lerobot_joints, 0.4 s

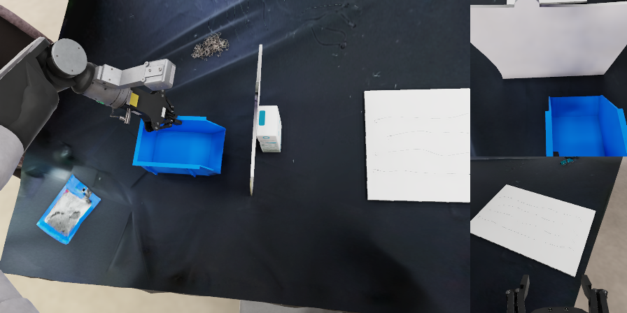R joints -43 16 60 -119 9 26 71, 254 -420 157, 73 32 -61, 39 -92 -1, 70. L joints -90 52 124 -61 -45 -13 -64, 465 301 91, -2 -49 -87, -100 4 0, 3. Camera 152 14 858, 29 19 -94, 6 -98 -18
{"right_j1.pos": -43.4, "right_j2.pos": 15.8, "right_j3.pos": 59.7, "right_j4.pos": -118.6, "right_j5.pos": 9.4, "right_j6.pos": 25.9, "right_j7.pos": 71.4, "right_grip.pos": 100, "left_j1.pos": -89.5, "left_j2.pos": 51.9, "left_j3.pos": 123.8, "left_j4.pos": -60.9, "left_j5.pos": -45.3, "left_j6.pos": -13.0, "left_j7.pos": -64.1, "left_grip.pos": 4}

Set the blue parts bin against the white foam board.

{"right_j1.pos": -43.4, "right_j2.pos": 15.8, "right_j3.pos": 59.7, "right_j4.pos": -118.6, "right_j5.pos": 9.4, "right_j6.pos": 25.9, "right_j7.pos": 71.4, "right_grip.pos": 100, "left_j1.pos": -93.1, "left_j2.pos": 65.4, "left_j3.pos": 122.9, "left_j4.pos": -81.5, "left_j5.pos": -54.8, "left_j6.pos": 14.3, "left_j7.pos": -43.2, "left_grip.pos": 0}
